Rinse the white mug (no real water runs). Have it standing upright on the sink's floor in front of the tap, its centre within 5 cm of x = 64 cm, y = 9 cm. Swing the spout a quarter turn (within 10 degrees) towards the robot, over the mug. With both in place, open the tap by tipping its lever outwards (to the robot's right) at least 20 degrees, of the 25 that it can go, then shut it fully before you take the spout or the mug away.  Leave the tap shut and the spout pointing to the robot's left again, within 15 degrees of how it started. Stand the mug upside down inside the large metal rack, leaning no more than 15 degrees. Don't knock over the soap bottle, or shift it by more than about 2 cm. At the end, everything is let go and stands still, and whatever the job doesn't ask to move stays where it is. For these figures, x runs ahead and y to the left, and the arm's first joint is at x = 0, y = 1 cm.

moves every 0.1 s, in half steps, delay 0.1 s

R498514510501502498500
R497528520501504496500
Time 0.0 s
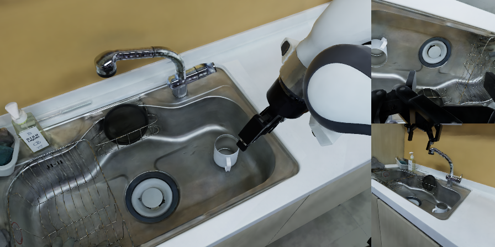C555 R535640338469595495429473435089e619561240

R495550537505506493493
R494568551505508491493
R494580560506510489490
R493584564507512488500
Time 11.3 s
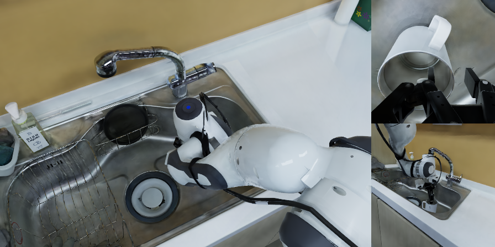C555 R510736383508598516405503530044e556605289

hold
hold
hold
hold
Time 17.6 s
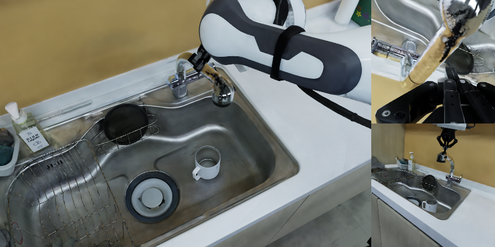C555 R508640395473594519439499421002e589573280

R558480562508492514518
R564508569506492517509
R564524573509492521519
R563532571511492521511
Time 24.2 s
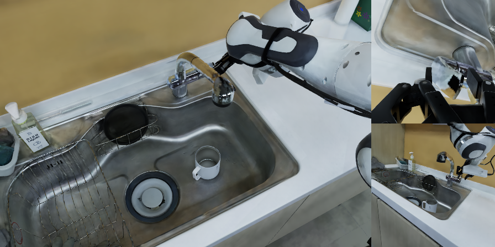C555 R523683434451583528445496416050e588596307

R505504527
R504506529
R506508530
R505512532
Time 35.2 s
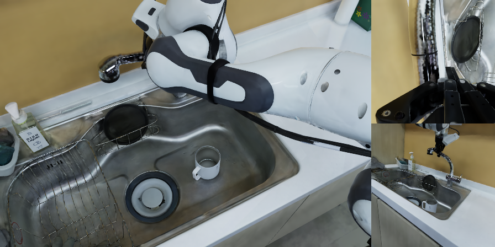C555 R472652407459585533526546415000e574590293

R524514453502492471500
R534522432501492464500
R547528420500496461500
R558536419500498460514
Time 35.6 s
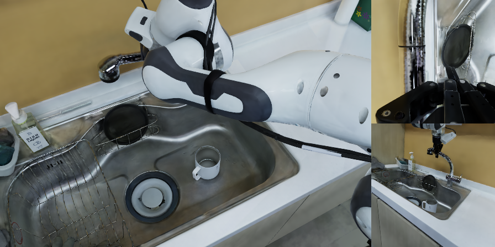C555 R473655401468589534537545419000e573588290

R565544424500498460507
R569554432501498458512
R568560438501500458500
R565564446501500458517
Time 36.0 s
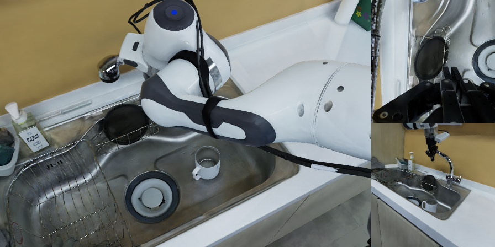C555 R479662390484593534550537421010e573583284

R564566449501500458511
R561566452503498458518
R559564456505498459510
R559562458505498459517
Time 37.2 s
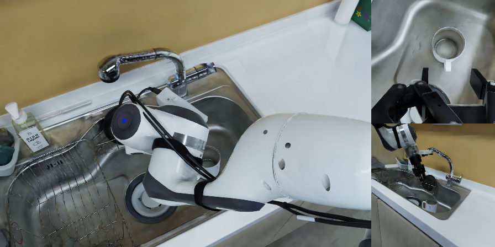C555 R501695366534586538573501431060e565584276

R526582495508502478505
R518580504508504484500
R510572512509506488500
R502560518508506495500
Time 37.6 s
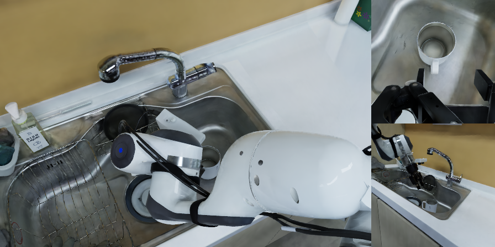C555 R505707361542582538574493433068e560589277

R493538523510504497500
R488530527511504500500
R485524529510504502500
R482524530510504502500
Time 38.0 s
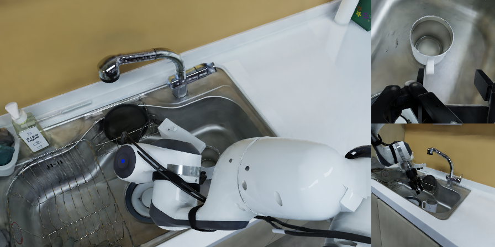C555 R507714360545581538573491432068e558592278

R482524530510504502500
R482524530510504502500
R483524528510504502500
R483524528510504502500
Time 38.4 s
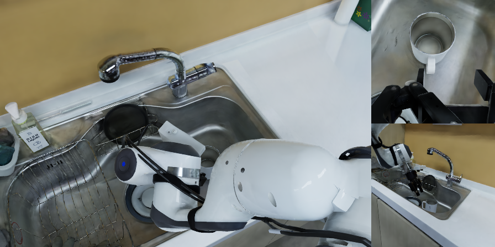C555 R507718360545581538573491432068e557594278

R483524528510504502500
R482516530509504504500
R482510530509504504500
R482506530510504502500
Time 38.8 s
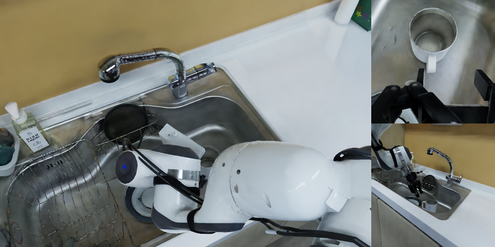C555 R507720360545581538573491432068e556595279

R483504528510504502500
R483504528510504502500
R487504523508502501500
R490504515
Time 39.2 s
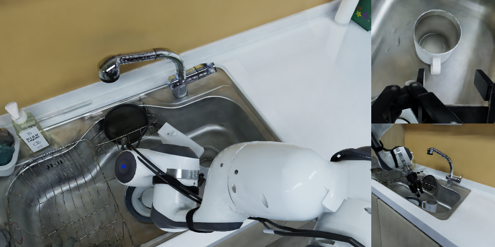C555 R506721362544580540572494431068e555596279

R495502509
hold
hold
R503496499
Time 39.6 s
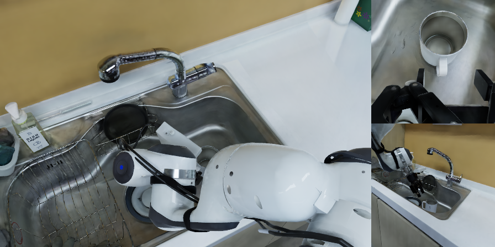C555 R505721364544580541572495431068e554598280

R503496497
R503496497
R503498497
R503498497
R503498497
R503498497
R503498497
R503498497
R503498497
R503498497
R503498497
R503498497
R503498497
R503498497
R503498497
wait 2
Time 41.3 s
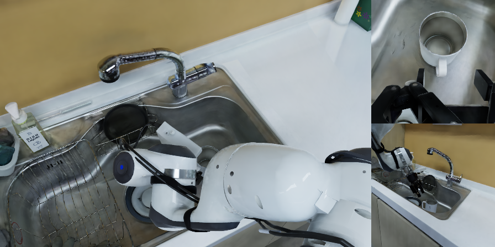C555 R505721364545580541572495431068e554598279

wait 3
R499514502
R501528503
R502554507501500503500
R502578511
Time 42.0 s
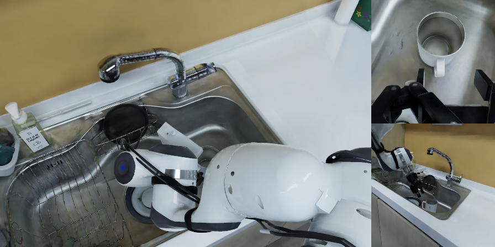C555 R506722364545579541572495431068e554598280

R504592519502500505500
R506598524504500506500
R506590528504500506500
R506578530504502506500
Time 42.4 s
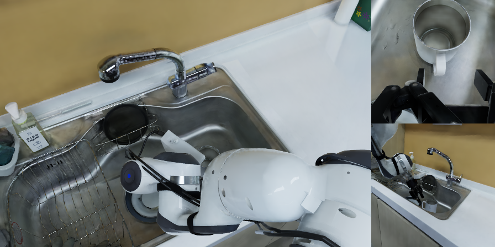C555 R508732364544580541573495432068e552602281

R500560528502502505500
R496546528502502505500
R490532526504502506500
R486524525504502506500
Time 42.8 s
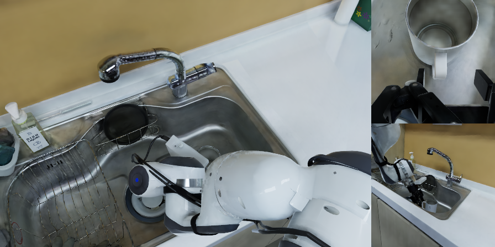C555 R510739365544580541573495432068e551606283

R486518520505502504460
R486516520503502503460
R486516520503502503460
R487518518503502503460
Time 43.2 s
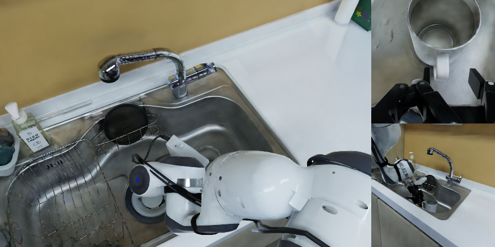C555 R510740365543580541573495432049e551607283

R490518515503502503460
R493514512501500503466
R495508507501500503477
R497502503500500500485
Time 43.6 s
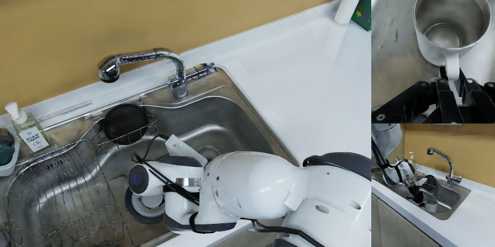C555 R509742367543580542573497431016e550609284

R500502500500500500485
R501502498500500500485
R501502496
R501502496
R503502497
R503502497
R501486496
R503468497
R504434495497502503490
R506398496496502505490
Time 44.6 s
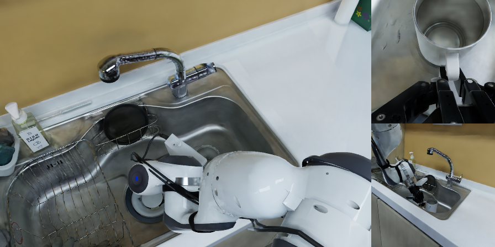C555 R508742368542580542573498431016e550609284

R512356492491504514490
R522328482484506520490
R524360475484506515490
R532356467480506518490
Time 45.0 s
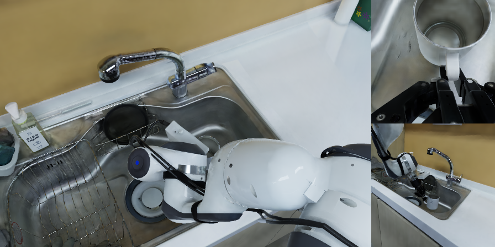C555 R507727371538583541571503429016e555601284

R533356459479506522490
R533344457476506525490
R533328457475504527490
R530366460480502520490
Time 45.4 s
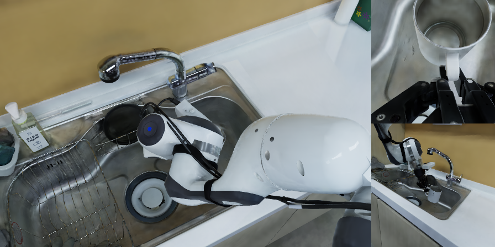C555 R508709371529590533567506426016e566588282

R533364457480502518490
R533364453480502520490
R545354455475504527490
R557342462472506534490
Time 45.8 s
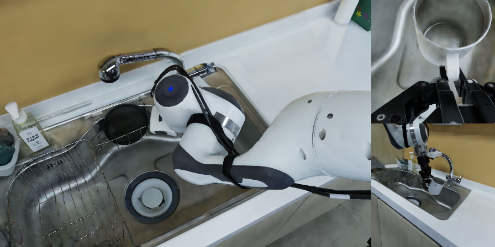C555 R510691370518595526563509423016e577577278

R576360469471506536490
R587382473473506537490
R593416473474504535490
R593442475475504533490
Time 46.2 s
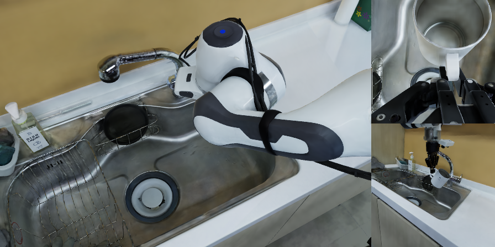C555 R519672372501599515555512417016e589570273

R592462477477502532490
R589474480478502530490
R588480482480500531490
R585482483479500533490
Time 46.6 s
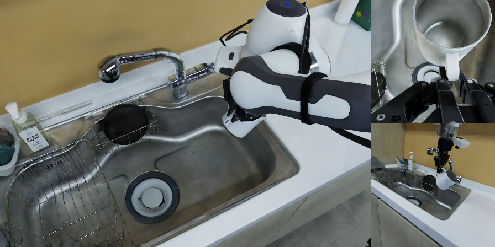C555 R533668375486599506548512413016e597567271

R584482487481500533490
R581480488481500533490
R579478489481500533490
R574478490482500536490
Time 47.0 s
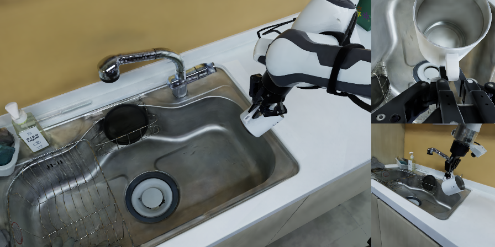C555 R548670378473596498543511410016e601566272

R571478493482500536490
R570480496481500538490
R568482502483500539490
R565480510483500539490
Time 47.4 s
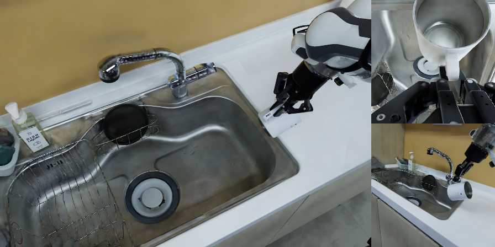C555 R563670379459591492536508407016e605566274

R563478515485500539490
R561476521486500537490
R560476523485500539490
R559474524485500539490
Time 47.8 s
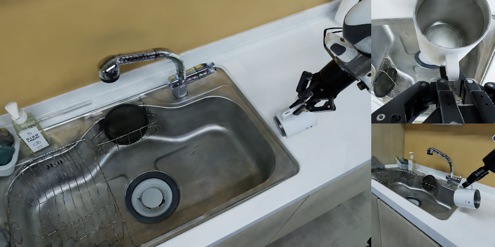C555 R576671382445583487530505405016e608569280

R560474527487500540490
R560474529488500538490
R535472522492498531490
R528470521495498530490
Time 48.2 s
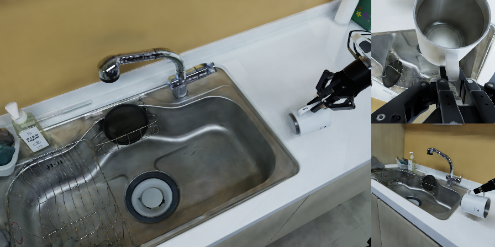C555 R589672385434573484525501403016e612574289

R521466519496496528490
R519462518496496528490
R516462515499496525490
R510468512500496523490
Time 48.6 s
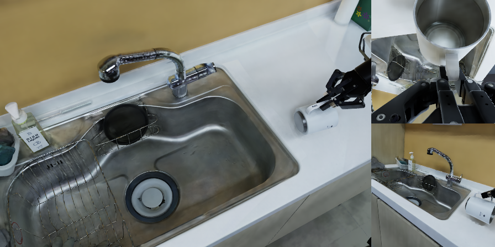C555 R596673388427566482522498403016e615578295

R503472510500496522490
R497474507503494520490
R495474507504494519490
R493474506504494519490
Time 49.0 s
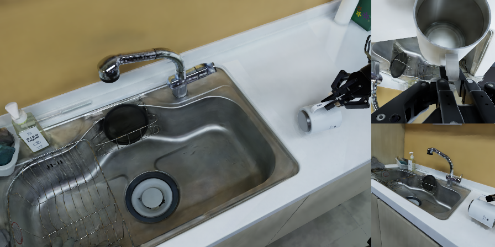C555 R600675389424563482521497402016e617581299

R493472506504494519490
R496470505504494519490
R492468503504494517490
R488464504505494515490
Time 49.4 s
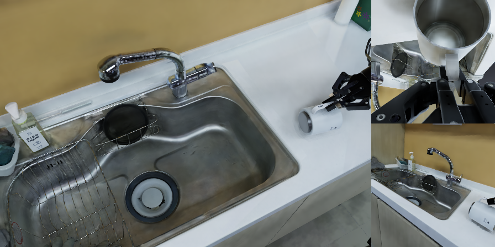C555 R601677390423561481521496402016e618584301

R484460503505494515490
R480456501505494515490
R481456499505494515490
R481456499505494515490
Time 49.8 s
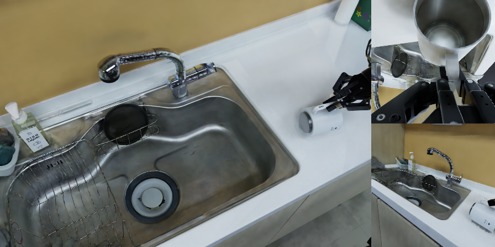C555 R602677390422560481521496402016e619584302

R485464499507496511490
R492476499503496508490
R497486497
R498492495
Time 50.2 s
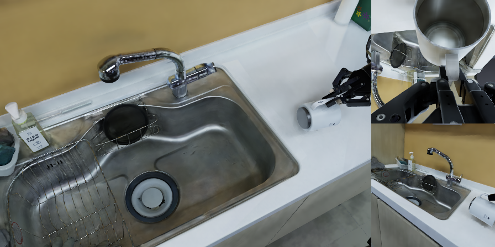C555 R600673390420557481523499403016e619585302

R499498497
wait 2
R499512497
R497524497
R497540497
R495552496499500497490
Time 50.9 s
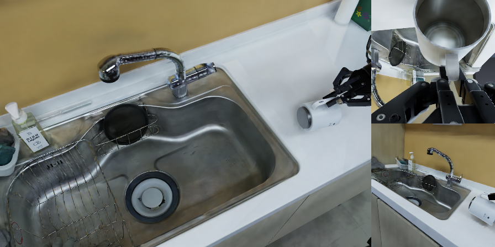C555 R600673390420556480524500403016e619585302

R496548499
R497544503
R496538505
R497530507
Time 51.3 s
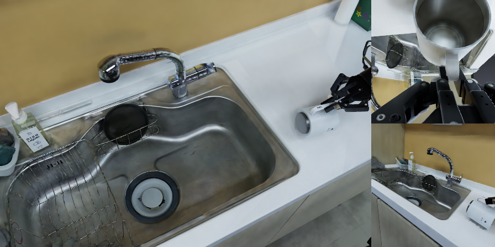C555 R600677389419555478525498403016e619586304

R497522507
R497518507501504496535
R497518507501504496535
R497518507501504496534
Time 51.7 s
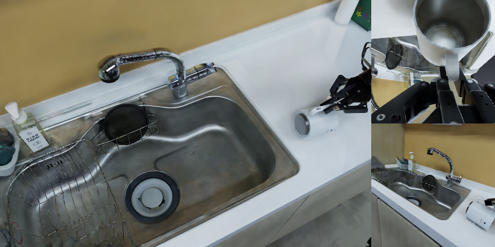C555 R600678389419555478525498403021e619587304

R498518506501504496525
R498518506501504496515
R499514502501502496505
R500510500
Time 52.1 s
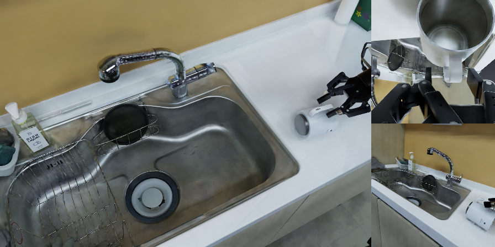C555 R599680390420556480524499403051e619587304

R501504498
hold
hold
hold
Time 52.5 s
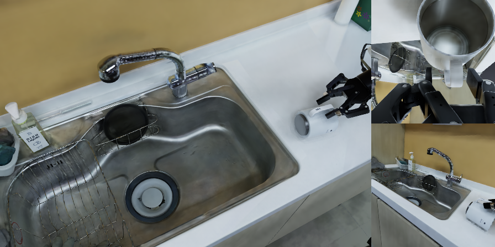C555 R599681390420556480523499403050e619587304

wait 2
R501498498500500494500
R501498498502500488500
R501498496505500476500
R500498494505500463500
R499494491507500453500
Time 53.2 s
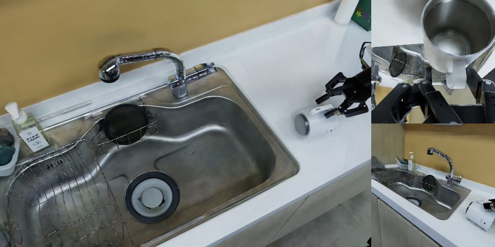C555 R599681391424562482524500403050e617585302

R497492490508502450500
R498490489509502448500
R500492487508504450500
R503494486508504450500
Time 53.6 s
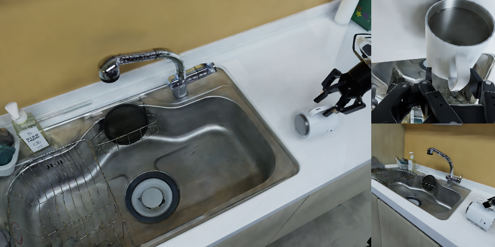C555 R599681391443581485525500403050e611578295

R505496487508506450500
R507498488508506450500
R506498489508506450500
R506498489508506450500
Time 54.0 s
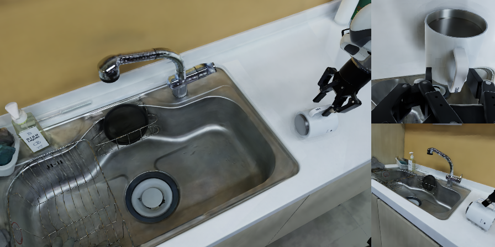C555 R598681391466594491525500403050e607573287

R505496491509506448500
R507496492511506449500
R507496494511506449500
R508498495512506451500
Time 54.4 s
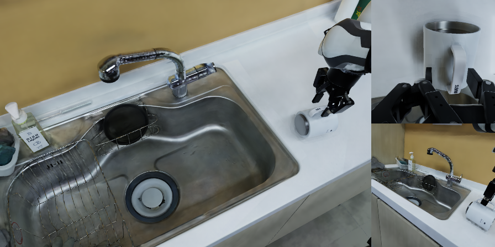C555 R598681390492600496526498403050e604570281

R510498495512506451500
R511498498513508449500
R513496499513508449500
R512496502515508450500
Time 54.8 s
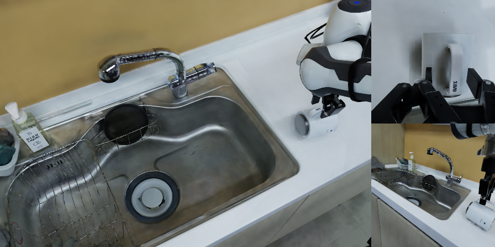C555 R598681389519598502526497403050e601569278

R512496502515506450500
R513496505515508448500
R515498506513508447500
R518498504514510445500
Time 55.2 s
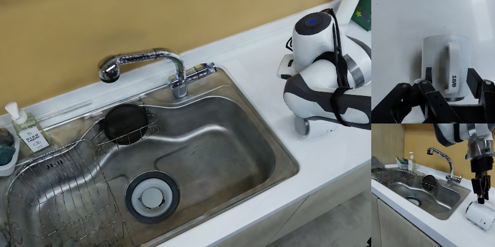C555 R597680389542590510526499404050e597569277

R519498507513510443500
R520496510514510441500
R518492513516510442500
R516488519518510441500
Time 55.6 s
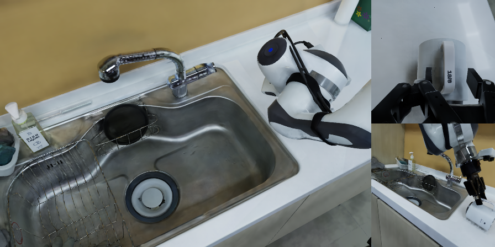C555 R597681387562577515526498403050e590571278

R515484523518508441500
R512482524519508439500
R510482525519508439500
R510482525521508438500
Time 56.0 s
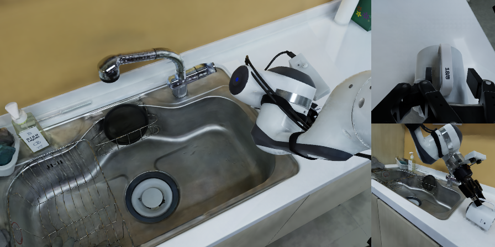C555 R598681387580557519526496403050e581577281

R508480524523508438500
R505480526520506454500
R503480525516506470500
R506476524513506482500
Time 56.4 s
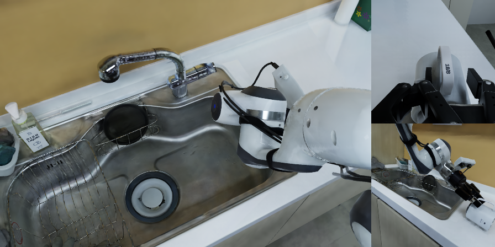C555 R598682387591536522525496403050e571584283

R509472522511508487500
R508472518510508491500
R507476515510506491500
R504484512507504492500
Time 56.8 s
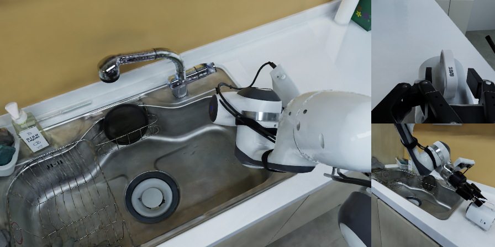C555 R599680388592532521523497403050e569586284

R501494509507502494500
R500500504
hold
hold
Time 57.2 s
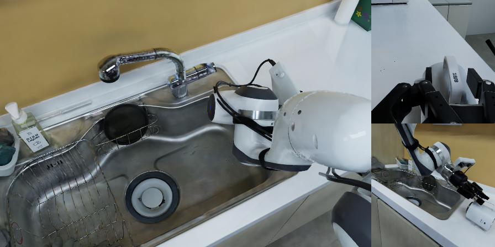C555 R599679390594528521522500402050e568587285

hold
hold
hold
R501498498499500502460
